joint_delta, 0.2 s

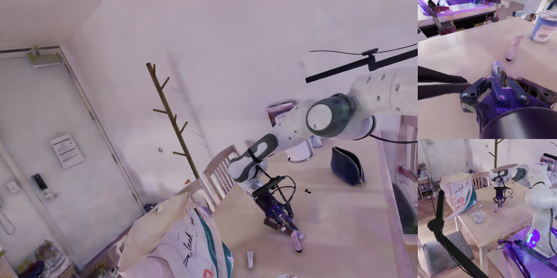R joints -33 82 29 -47 -13 75 24, 524 -118 14, -65 46 -60, 58 82 0, 23. Camera 272 528 624, 55 -80 -23, -81 -46 -36

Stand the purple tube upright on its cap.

R500501501502500499500477
